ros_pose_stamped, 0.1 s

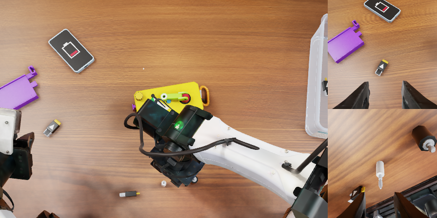R 138 10 82, -20 15 -97, -65 -76 1, 27. L 199 307 185, 70 -10 -71, -13 -99 1, 30. Camera 19 35 906, 31 -2 -95, -1 -100 1
right_pose: {position: {x: 0.1381, y: 0.0096, z: 0.0816}, orientation: {x: -0.931, y: 0.343, z: 0.120, w: 0.037}}
right_gripper: {position: 0.0274}
left_pose: {position: {x: 0.1994, y: 0.3065, z: 0.1854}, orientation: {x: 0.921, y: -0.058, z: 0.383, w: 0.028}}
left_gripper: {position: 0.0300}

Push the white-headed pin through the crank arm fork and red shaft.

right_pose: {position: {x: 0.1359, y: 0.0094, z: 0.0825}, orientation: {x: -0.930, y: 0.344, z: 0.124, w: 0.040}}
right_gripper: {position: 0.0262}
left_pose: {position: {x: 0.1995, y: 0.3064, z: 0.1855}, orientation: {x: 0.921, y: -0.059, z: 0.383, w: 0.028}}
left_gripper: {position: 0.0297}
